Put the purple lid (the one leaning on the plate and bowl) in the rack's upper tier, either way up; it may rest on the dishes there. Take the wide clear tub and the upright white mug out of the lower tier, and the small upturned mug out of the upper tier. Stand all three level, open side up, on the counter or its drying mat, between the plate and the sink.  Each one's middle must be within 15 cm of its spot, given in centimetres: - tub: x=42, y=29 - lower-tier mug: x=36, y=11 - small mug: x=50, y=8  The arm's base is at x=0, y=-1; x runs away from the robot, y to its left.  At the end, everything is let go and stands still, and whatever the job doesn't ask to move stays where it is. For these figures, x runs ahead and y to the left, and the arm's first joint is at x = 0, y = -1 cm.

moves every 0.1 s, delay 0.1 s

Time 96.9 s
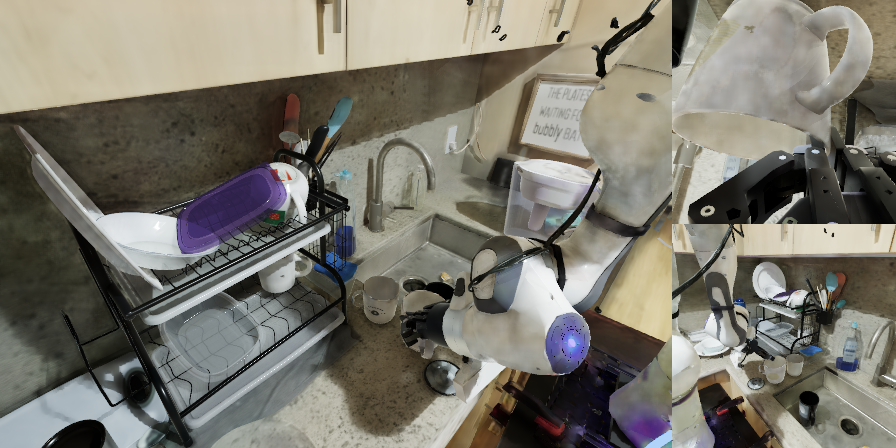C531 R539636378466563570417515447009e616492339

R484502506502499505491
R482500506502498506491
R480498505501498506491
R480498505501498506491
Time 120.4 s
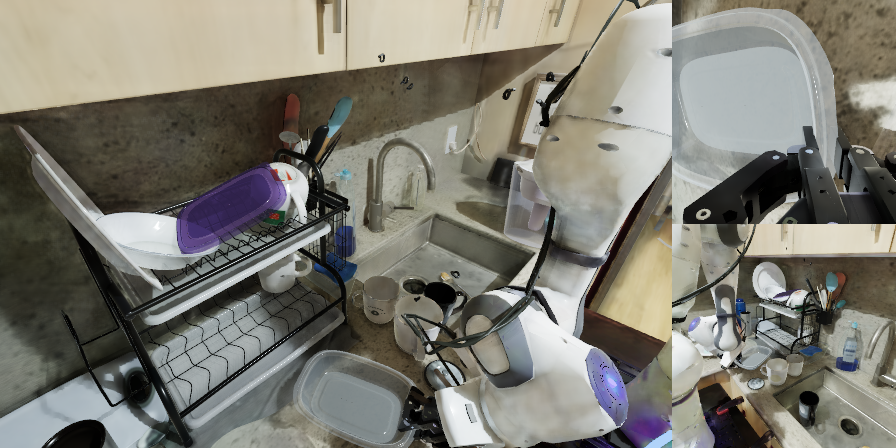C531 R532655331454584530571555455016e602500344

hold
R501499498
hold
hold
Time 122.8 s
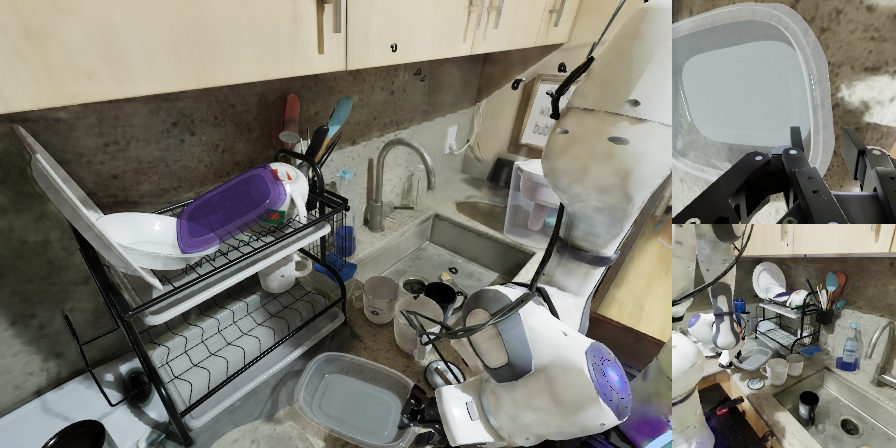C531 R533652329457586527572551453034e605497340

R511448503504499503500
R511465507505499503500
R513483508504500502500
R512496506503500500500
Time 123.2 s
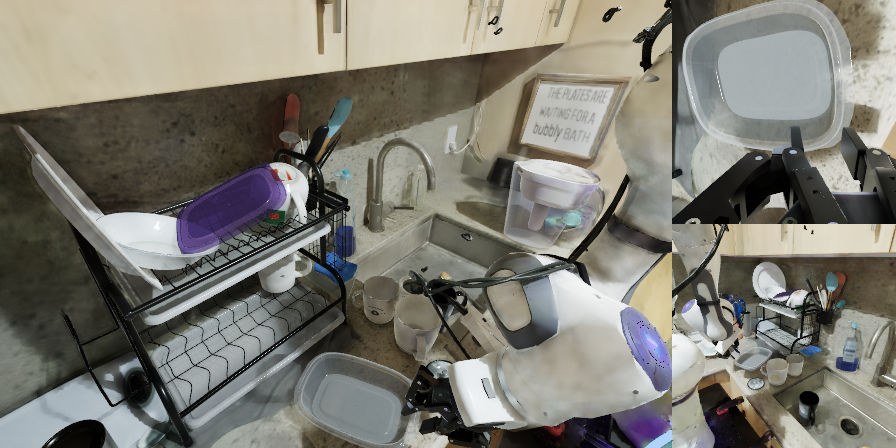C531 R532638327454584528571553454034e619491331

R511502505
R509503504
R507502503
R503500504
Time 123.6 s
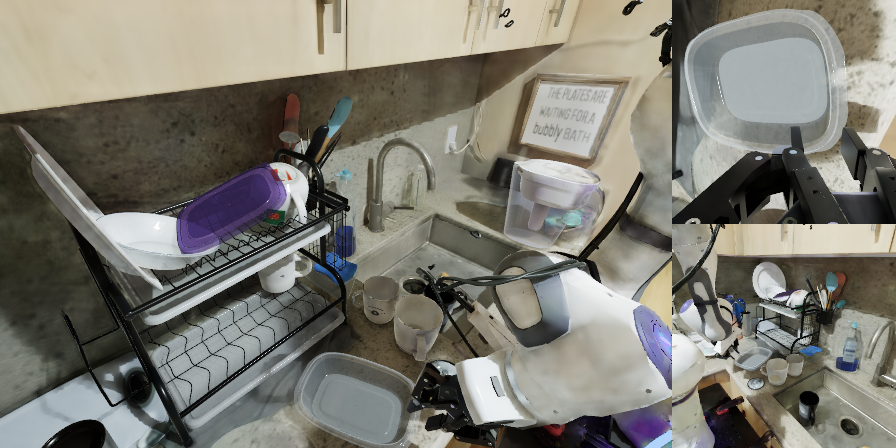C531 R535638328455584528571554455034e622490330

R501499504
R499499504
R499499503
R499500502
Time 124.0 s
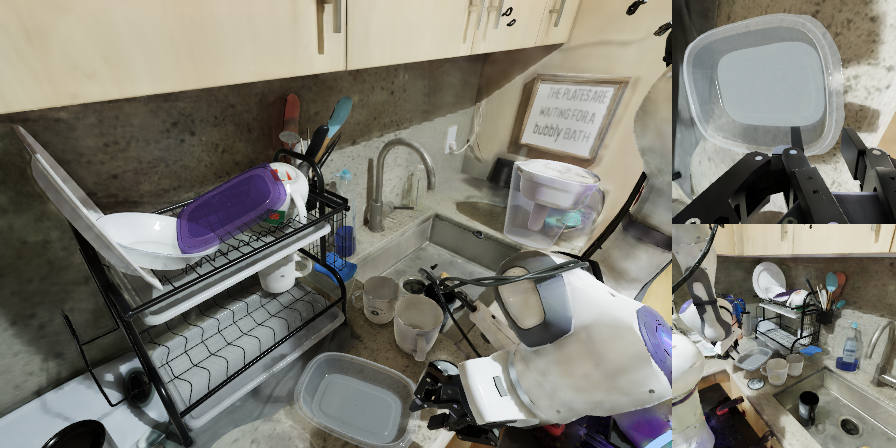C531 R536638328455584529571554455034e622490329

hold
hold
hold
hold
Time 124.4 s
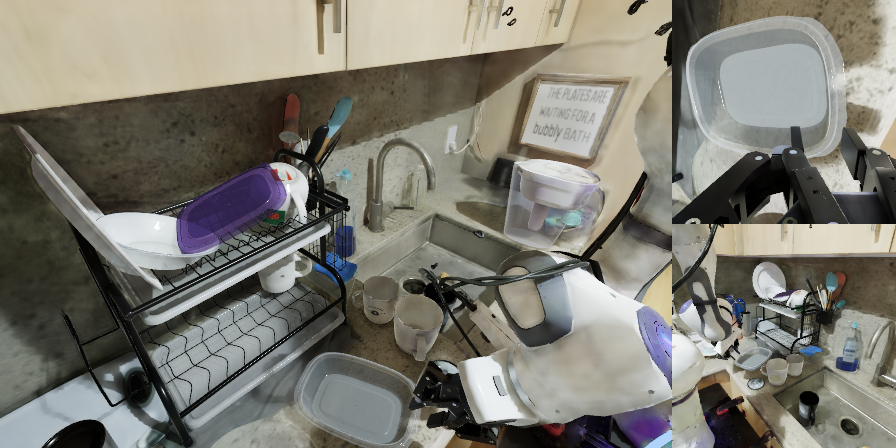C531 R535637329454584530571554455034e622490329

hold
hold
hold
hold
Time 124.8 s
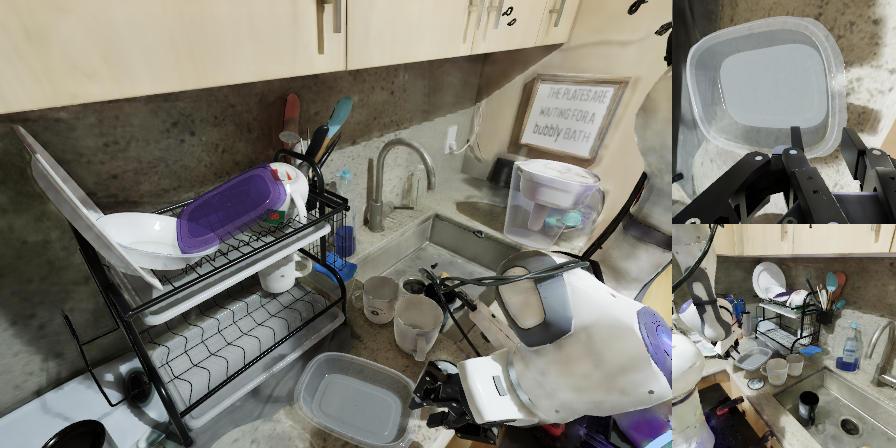C531 R535637329454584530571554455034e622490329

hold
hold
hold
hold
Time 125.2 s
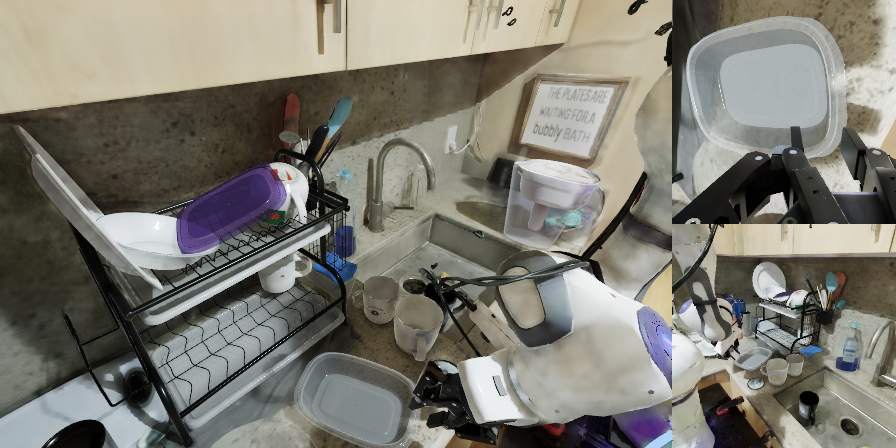C531 R535637329454584530571554455034e622490329

hold
hold
hold
hold
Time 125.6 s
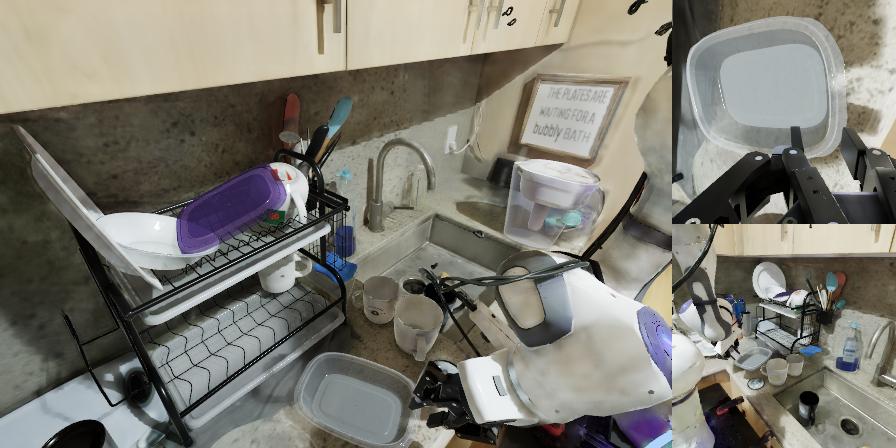C531 R535637329454584530571554455034e622490329

done
